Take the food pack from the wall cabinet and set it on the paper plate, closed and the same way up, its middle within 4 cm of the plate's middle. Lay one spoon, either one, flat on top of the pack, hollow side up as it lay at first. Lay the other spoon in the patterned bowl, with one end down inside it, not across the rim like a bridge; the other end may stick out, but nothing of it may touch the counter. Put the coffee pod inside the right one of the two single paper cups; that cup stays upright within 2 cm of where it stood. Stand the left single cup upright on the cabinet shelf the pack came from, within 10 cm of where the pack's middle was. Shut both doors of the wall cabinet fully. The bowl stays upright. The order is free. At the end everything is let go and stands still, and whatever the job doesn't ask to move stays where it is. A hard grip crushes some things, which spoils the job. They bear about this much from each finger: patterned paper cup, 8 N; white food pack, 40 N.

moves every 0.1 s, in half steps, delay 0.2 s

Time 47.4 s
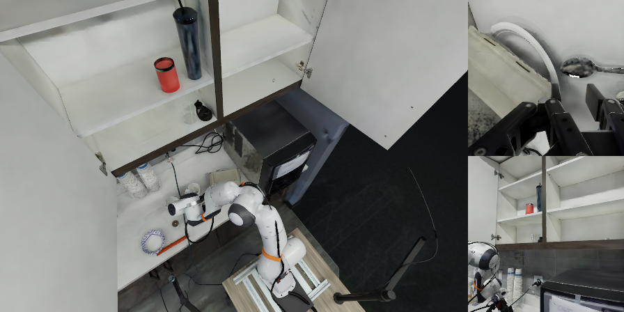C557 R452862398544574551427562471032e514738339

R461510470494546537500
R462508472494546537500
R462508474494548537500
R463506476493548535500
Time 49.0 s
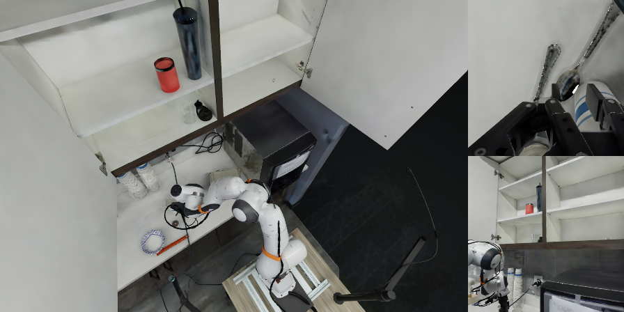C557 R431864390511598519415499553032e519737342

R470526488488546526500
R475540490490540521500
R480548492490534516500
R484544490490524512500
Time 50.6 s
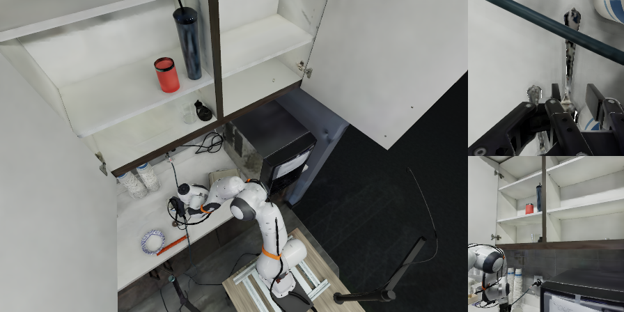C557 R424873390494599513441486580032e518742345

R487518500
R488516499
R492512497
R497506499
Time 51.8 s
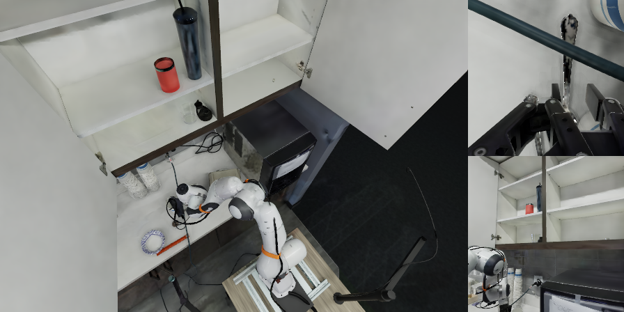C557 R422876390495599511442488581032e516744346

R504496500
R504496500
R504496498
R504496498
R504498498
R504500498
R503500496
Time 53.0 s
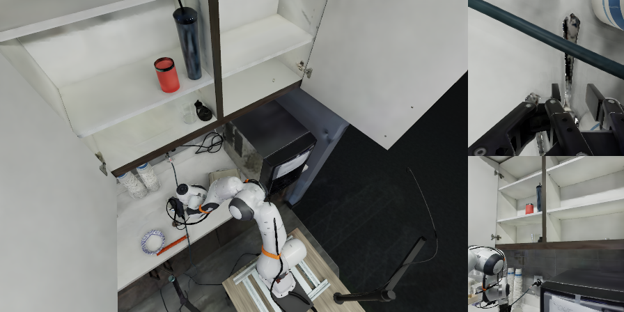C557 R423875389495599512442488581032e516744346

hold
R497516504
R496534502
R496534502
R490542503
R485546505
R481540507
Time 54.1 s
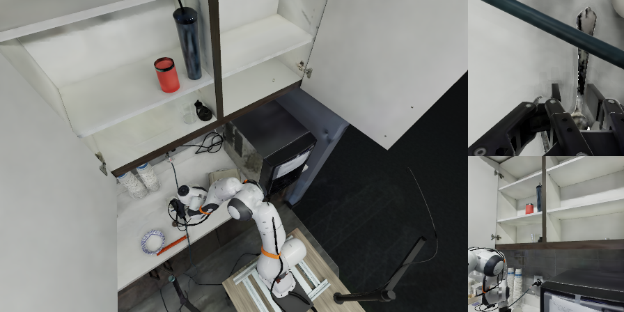C557 R425880389497599511442490580032e515746346

R477518512
R477516512
R477516512
R480516510
R486514507
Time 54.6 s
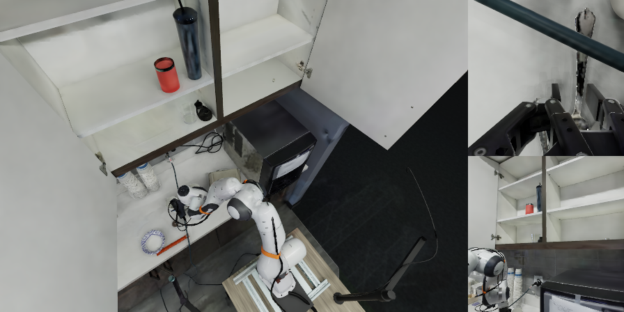C557 R424881389497599511442489581032e514747347

R491508504
R497502504500502500468
R500500500500502500468
R504500498500502500471
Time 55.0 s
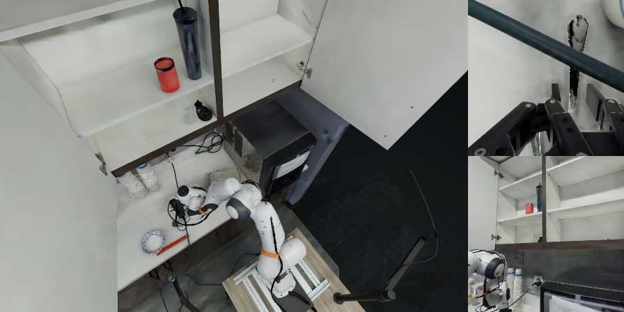C557 R422883390495599511441488580031e513749347

R505500497500502500480
R504500498500502500489
R504500498500500500490
R504500496500500500490
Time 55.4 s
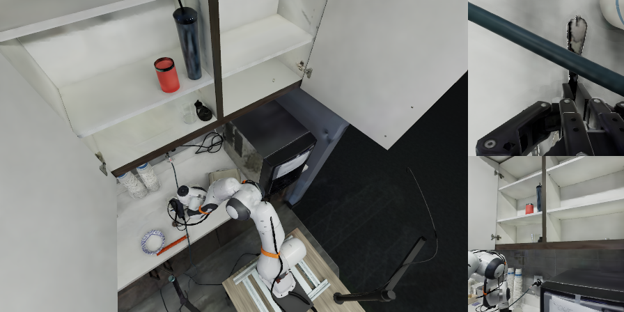C557 R422883390495599512442488580010e513749348

R503500496
R503500496
R505500497
R504500496
R509482491
R513464485
R513464487
R511464490
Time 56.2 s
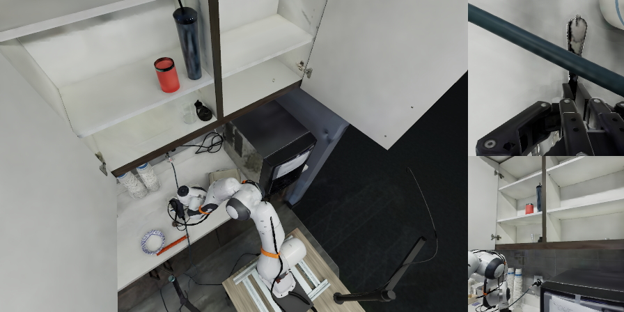C557 R422883390495599512442487580010e513749347

R508468494
R506474495
R504478496
R504482496
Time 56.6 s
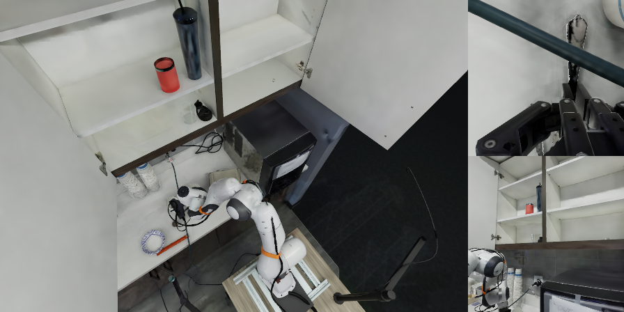C557 R423881389495599512441487580010e514746346

R503486496
R503492496
hold
hold
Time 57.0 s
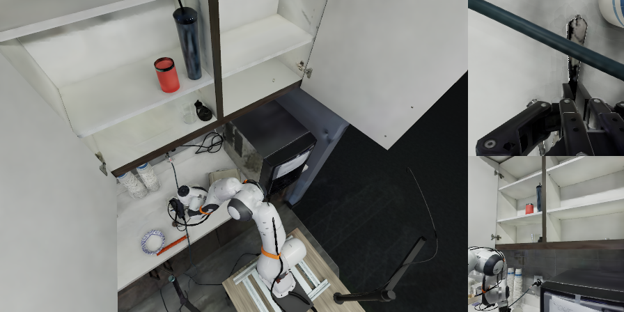C557 R423878389494599512442487581010e515745346

hold
hold
hold
hold
hold
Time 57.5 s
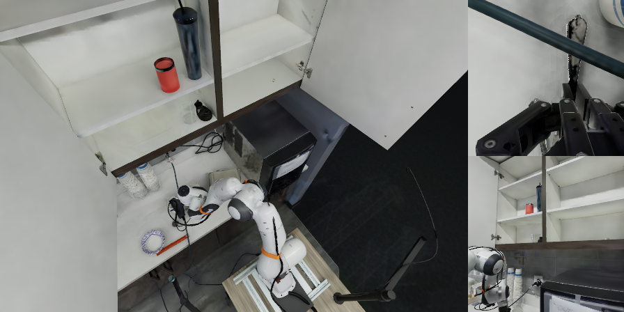C557 R423878389494599512442487581010e515744346

hold
hold
R496502502
R496502502
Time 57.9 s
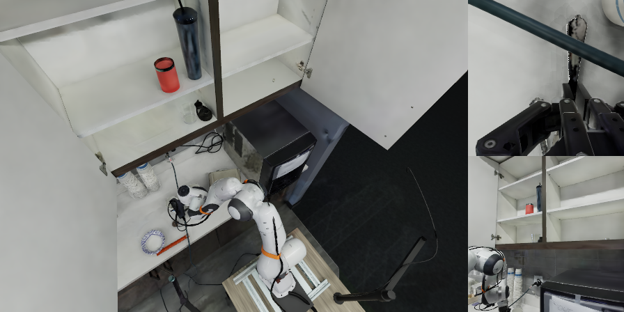C557 R423878389495599512442488580010e515745346

R496502502
R496502502
R496502502
R496502502
R496502502
R498504501
R497504499
R497504499
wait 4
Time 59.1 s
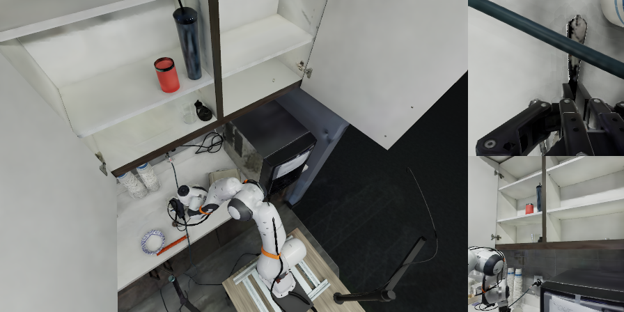C557 R423879389495599511442488581010e515745346

hold
R515484486501502497490
R531468473500506496490
R566442480503512492490
R600418490504516489490
R616412513505518488490
R622416529505518488490
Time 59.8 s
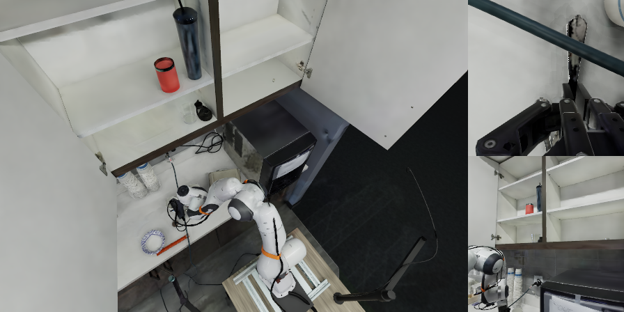C557 R425876387496599511443489581010e516742344

R616428536504516489490
R588452523503510492490
R581460527502508495490
R579464532502508495490
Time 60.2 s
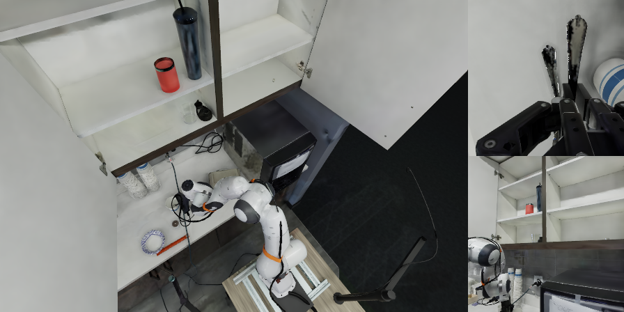C557 R438866393502599512449490586010e522733340

R584460543502510495490
R572466536503508496490
R572466542504510498490
R574466546502510499490
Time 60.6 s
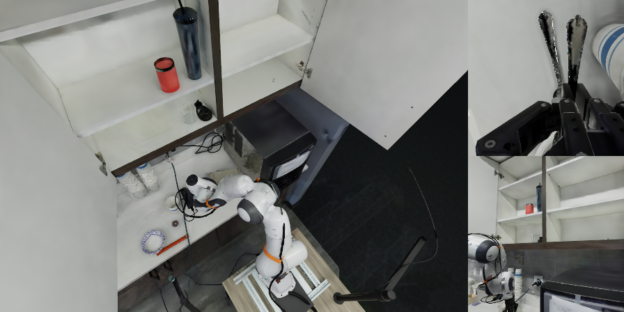C557 R446861399504599512453491588010e527730339

R581464554502512499490
R568470542502508499490
R568470546502510499490
R567472549503510501490
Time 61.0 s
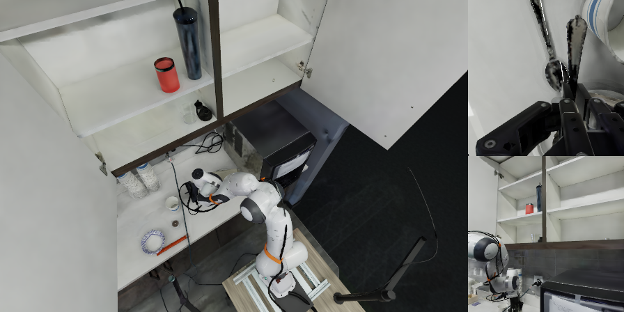C557 R454858407505599512457491590010e530728339

R571470561503512501490
R558474549503510501490
R557474556502510504490
R557474561502510504490
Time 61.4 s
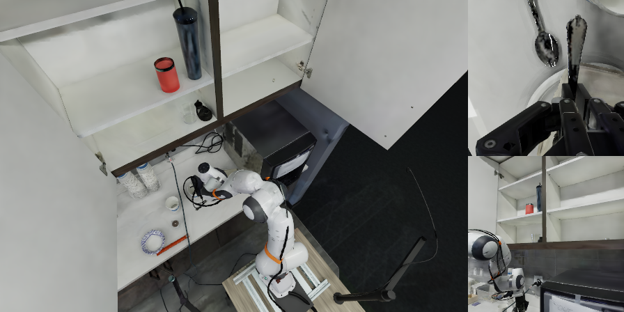C557 R462855414504599512461490592010e533727339

R563472572503512505490
R551476557502510504490
R553480561502510504490
R549484558502510504490
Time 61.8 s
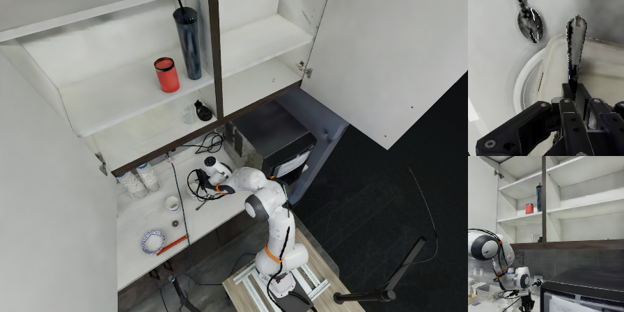C557 R470852425502599512467489594010e537727340

R550486560500510504490
R540490549500508504490
R534506541500506504490
R527520531501506502490
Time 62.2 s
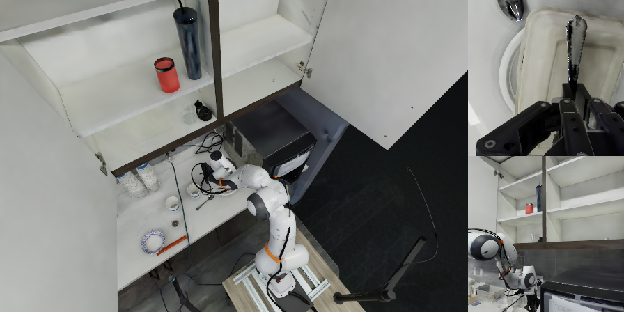C557 R475850432500599513470488595010e539727341

R521526525
R516524523
R511522521
R509520518
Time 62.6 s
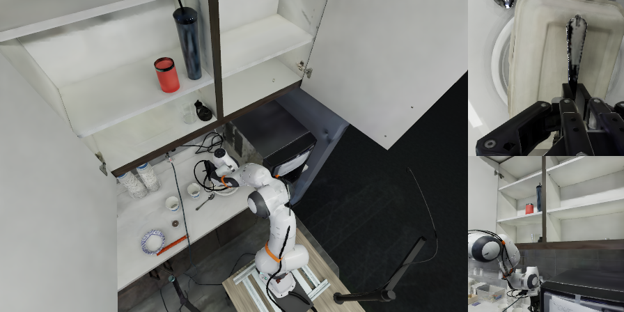C557 R479851435500599512473489596010e540729343

R508520516
R508522516
R506520517
R506516517
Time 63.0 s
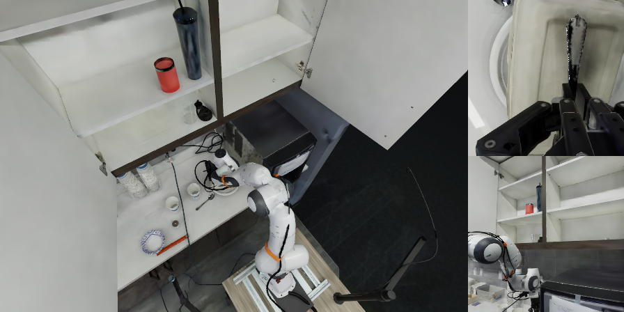C557 R479855435500599510473490596010e539730345

R506512517
R506508517507500501490
R506504517507500501490
R506502517507500501490
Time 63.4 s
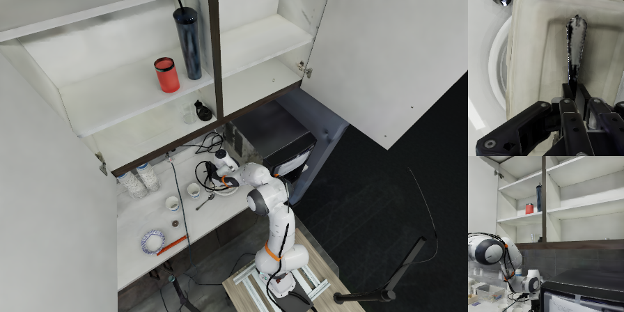C557 R479857435500599510474490596010e539731346

R507502514
R507502514506500499522
R508502512504500500522
R505502506504500498522
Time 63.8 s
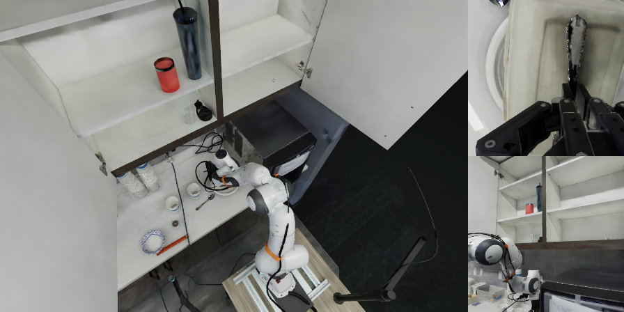C557 R479857436499599511474489596010e539731346

R504502503502500499513
hold
hold
hold
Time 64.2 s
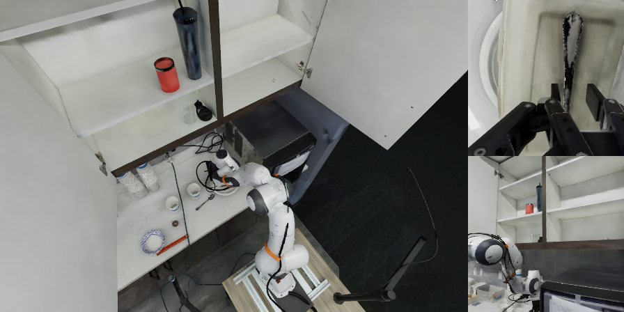C557 R480857438499599513473487596033e539732346

hold
hold
hold
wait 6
R497474495
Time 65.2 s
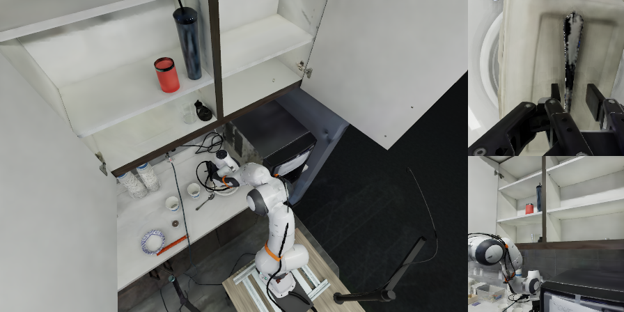C557 R480857438499599513474488596033e539731346

R495450489
R474448466497492504500
R455452442494484505500
R445466420490478507500
R441482409488474508500
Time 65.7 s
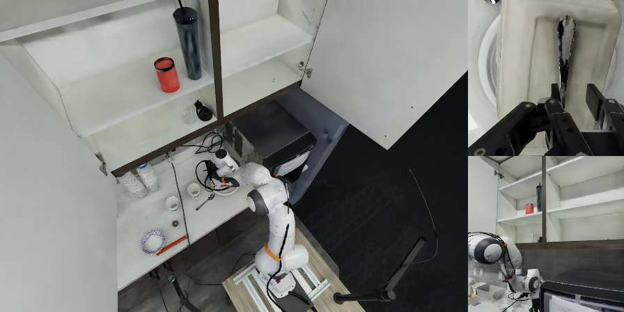C557 R478854437498599514473486595033e539730345

R443494408488470508500
R444502410487470511500
R461500435491476509500
R463508436490474512500
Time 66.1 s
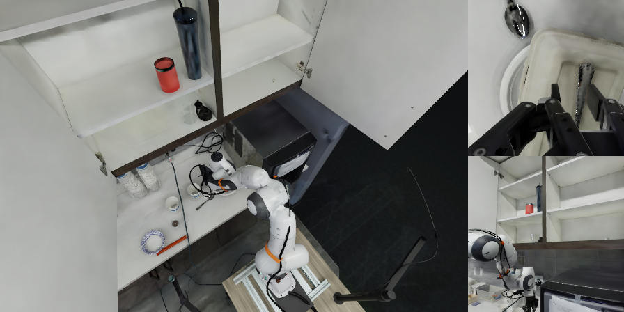C557 R468852426494599510463488592033e538728341

R465514435491470513500
R463520431490468516500
R462532428488466517500
R459542427487464520500
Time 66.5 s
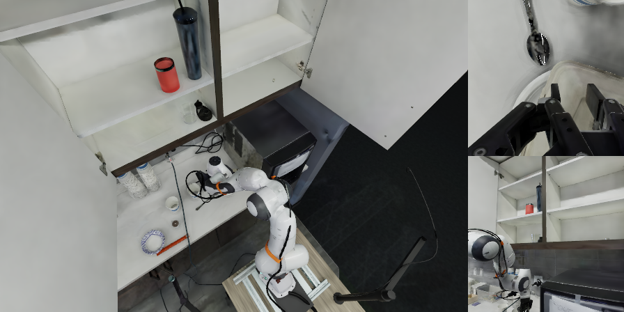C557 R462855417489599505452490587033e538727341

R463544436487466520500
R465552448488472517500
R470552462489478514500
R470548472491484513500
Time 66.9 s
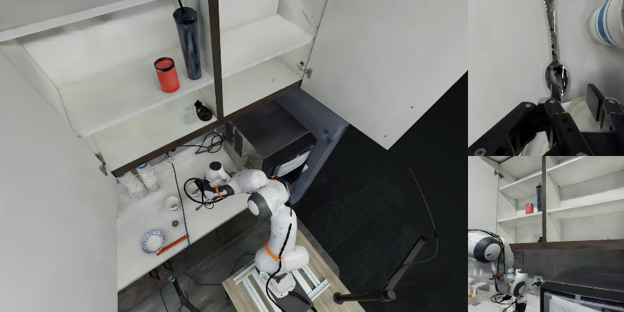C557 R457862406481598497438491578033e539729343

R473542478493486513500
R477530485494490510500
R479522490496492509500
R482516496496494506500
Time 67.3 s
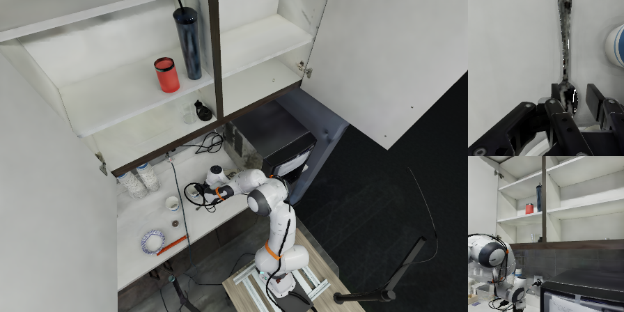C557 R454868402479598494434491575033e538732347

R481514498496496506500
R482514500496496506500
R483516502498496505500
R481518503498496505500
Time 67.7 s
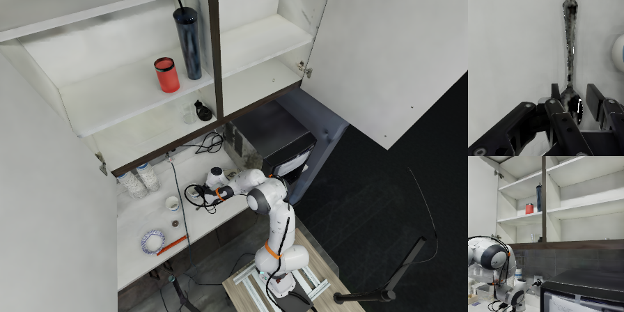C557 R454872401478597492433491574033e538734349

R482516504498496505500
R485510505499496503500
R488506508
R489502510
